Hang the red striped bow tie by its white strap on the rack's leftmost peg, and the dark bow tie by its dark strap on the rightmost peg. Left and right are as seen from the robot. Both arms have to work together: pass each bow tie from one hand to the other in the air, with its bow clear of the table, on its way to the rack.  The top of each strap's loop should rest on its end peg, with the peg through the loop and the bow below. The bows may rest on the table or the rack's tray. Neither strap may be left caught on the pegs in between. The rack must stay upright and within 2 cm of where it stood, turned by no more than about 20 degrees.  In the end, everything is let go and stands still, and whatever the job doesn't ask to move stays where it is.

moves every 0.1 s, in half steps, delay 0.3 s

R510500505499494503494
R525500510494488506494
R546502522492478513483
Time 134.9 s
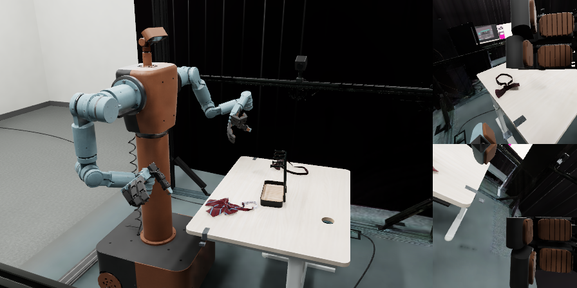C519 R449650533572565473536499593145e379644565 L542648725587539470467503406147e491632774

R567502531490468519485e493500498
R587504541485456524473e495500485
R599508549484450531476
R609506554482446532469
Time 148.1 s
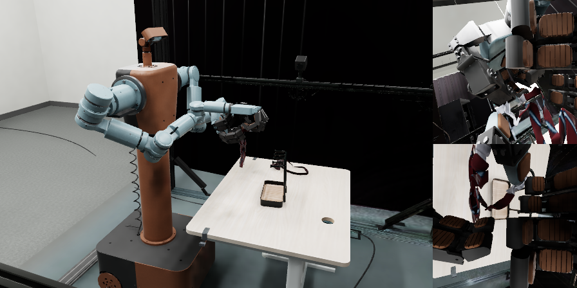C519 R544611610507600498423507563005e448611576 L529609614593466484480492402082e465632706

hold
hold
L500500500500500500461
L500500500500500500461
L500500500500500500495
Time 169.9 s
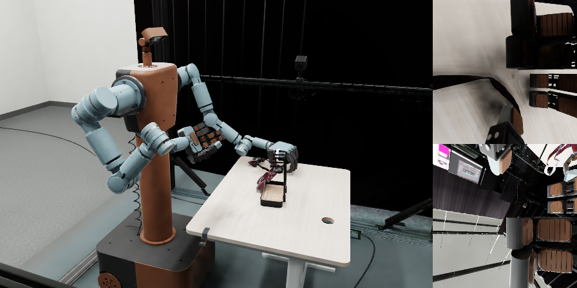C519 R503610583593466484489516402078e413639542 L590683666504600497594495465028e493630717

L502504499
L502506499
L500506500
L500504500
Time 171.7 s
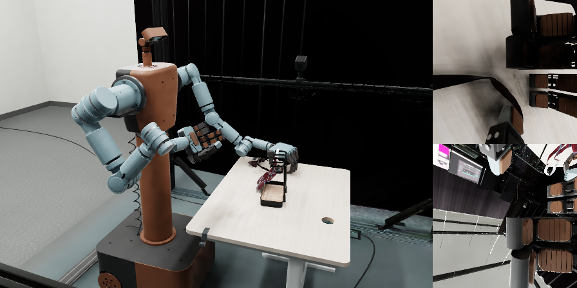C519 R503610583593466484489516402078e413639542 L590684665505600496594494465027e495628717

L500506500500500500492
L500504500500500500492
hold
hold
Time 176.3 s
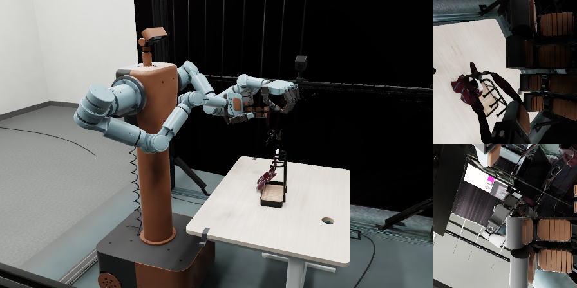C519 R546593628569475432432510428129e442616585 L572592616504600496590495457004e495606695

hold
hold
hold
R514502497
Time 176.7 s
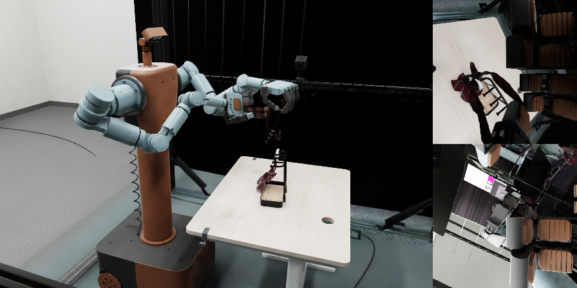C519 R546593628569475432432510428130e442616585 L571592615503600496590495457004e495606695

R528504494
R538504488e529474468
R545504484498502501500e534466460
R542496474
R531490474
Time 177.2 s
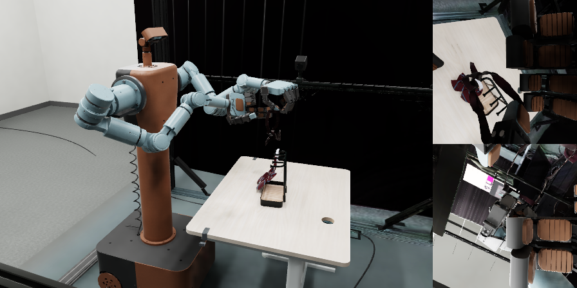C519 R550593628569476432432511427130e444614584 L571592615503600496590495457004e495606695

R524492483500500500483
R522496490500500500483e516476479
R514498497500500500489e514480480
R508500497497500499495
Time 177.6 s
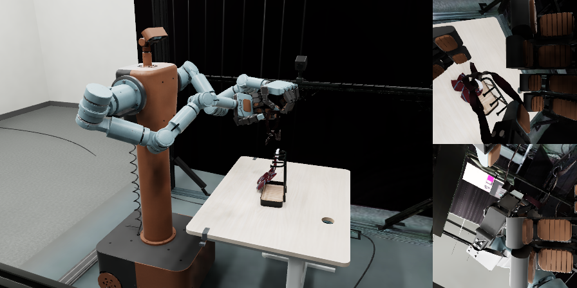C519 R557593624569475432432509428125e450608578 L571592615503600496590495457004e495606695

hold
hold
hold
hold
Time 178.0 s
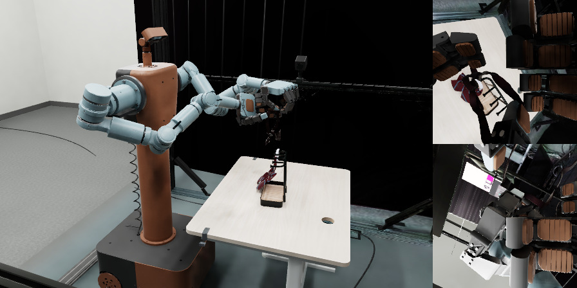C519 R560593623569475432432510428107e452606575 L571592615503600496590495457004e495606695

R500500500500500500471
R500500500500500500471
R500500500500500500495
hold
hold
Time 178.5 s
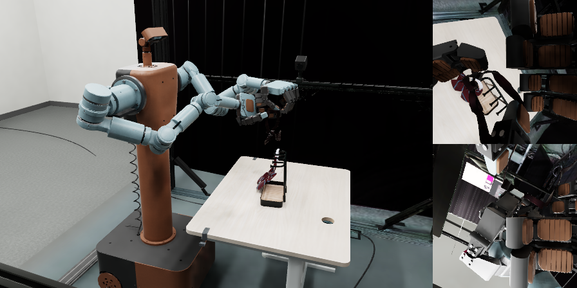C519 R560593623569475432432510428088e452606575 L571592615503600495590495457004e495606695

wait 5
L500498500500502500514
L500500500500502500514
L502500499500500500507
hold
hold
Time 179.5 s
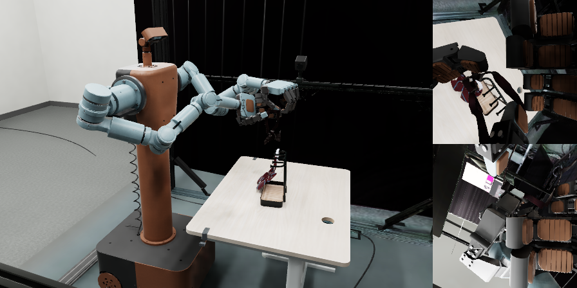C519 R560593623569475432432509428086e452606575 L571592615504600495590495457011e495606695

hold
L500498500500500500514
L500498500500500500514
L498490501500500500514
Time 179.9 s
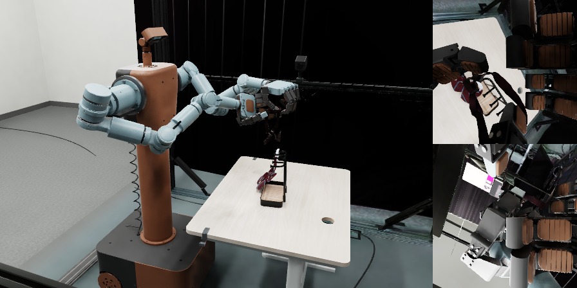C519 R560593623569475432431509428086e452606575 L572592616504600496590495457014e495606695

L498482501500500500509
Re506490487 L499474509500500500506e515488505
Re507490485 L498470518e520488508
R499498492 L500474540502502499507
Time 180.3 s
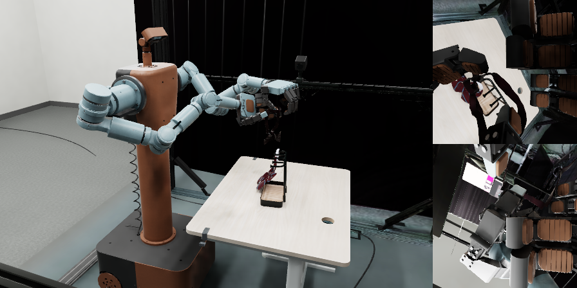C519 R560593623569475432431509428086e452606575 L572592616504600496590495457031e496606695

R495502491500498500500 L497480556503506501507
R484506478498492501500 L499494579503506501513
R474510465498486501500 L499504596503506501511
R464518441497480503500 L503514607504506501515
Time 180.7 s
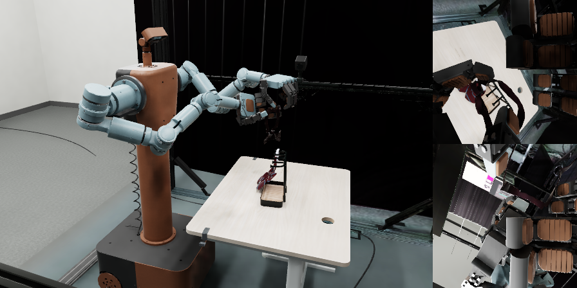C519 R560593622569474432432509428086e452605573 L570586619503600496590496456038e499605697

R454522432494476502500 L501514608503506501511e521528548
R455534423494476502500 L498514607503506503515e519524546
R459546421495474504500e458530407 L497512603503506503511
R467558421495474504500e454530425 L500510589503504501511
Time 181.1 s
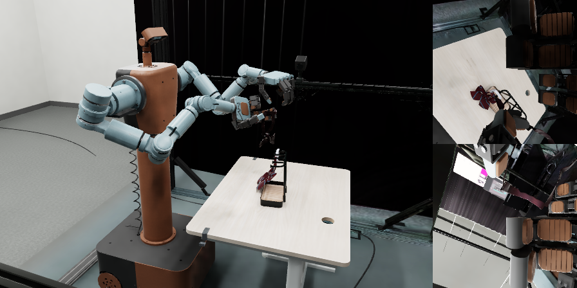C519 R553594614577471443442507419085e450610558 L570586641502600498586498450058e505610708

R473570427498476505500 L501510574503504501508
R482578432498480505500 L501508549502504499506
R488582438498482507500 L501504532
R495582451498484507500 L501502515
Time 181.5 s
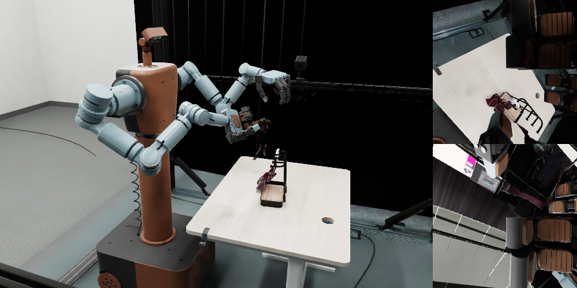C519 R545602598587467462461503408085e442616540 L569589661500600500584500446074e510614718

R500580460498488505500
R505576473498492507500e498512511
R508570480498494507500e505508519
R505554490499494504500
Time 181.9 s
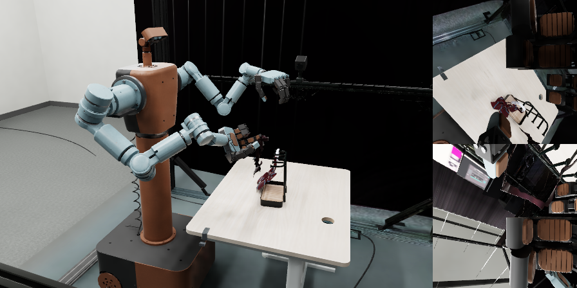C519 R543617588591466476475501403085e436618533 L569589667501600501583500445077e511615722

R505542490499496504500
R504526492
R502512495
R501506496
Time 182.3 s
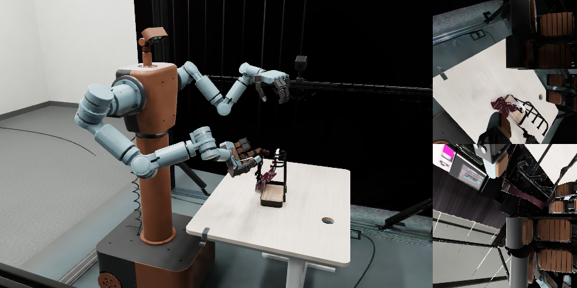C519 R544630584593467482481499402085e436620536 L569589667501600501583500445077e511615722

R501504496
R501504496
R501504496
R501502496
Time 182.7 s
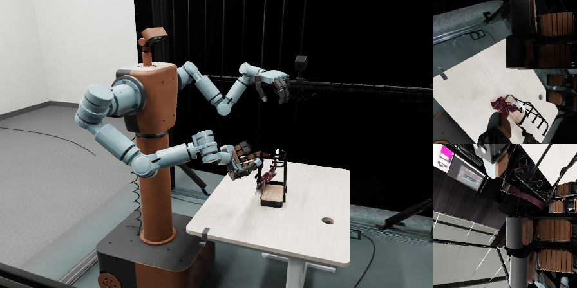C519 R545632584593467483481499402085e437620536 L569589667501600501583500445077e511615722

hold
hold
hold
hold
hold
